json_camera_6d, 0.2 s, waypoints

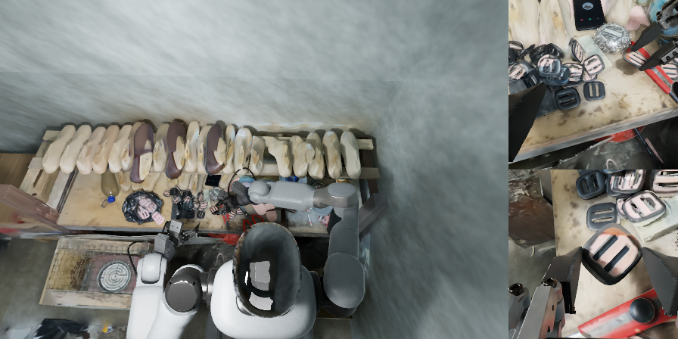R -192 197 1350, -73 35 59, 19 -72 67, 50. L -289 227 1216, 25 -41 88, 95 25 -15, 98. Camera 1340, 0 -49 -87
{"right": {"position": [-0.192, 0.197, 1.350], "rotation": [-0.658, -0.597, -0.458, 0.189, -0.721, 0.667], "gripper": 0.050}, "left": {"position": [-0.289, 0.227, 1.216], "rotation": [0.160, -0.878, -0.451, 0.955, 0.253, -0.154], "gripper": 0.098}}

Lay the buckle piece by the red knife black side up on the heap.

{"right": {"position": [-0.198, 0.190, 1.328], "rotation": [-0.514, -0.750, -0.417, 0.251, -0.596, 0.762], "gripper": 0.026}, "left": {"position": [-0.288, 0.230, 1.217], "rotation": [0.163, -0.881, -0.445, 0.954, 0.255, -0.157], "gripper": 0.098}}
